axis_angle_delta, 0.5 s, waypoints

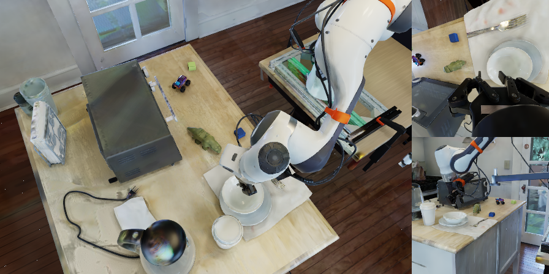R 578 169 102, -6 -34 -94, 15 92 -35, 55. Camera 898 475 1015, -29 -45 -85, -84 54 1

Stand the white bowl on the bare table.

position: -0.8 -1.0 -5.2; rotation: 0.84 -0.55 0.00 0.5; gripper: 3.5
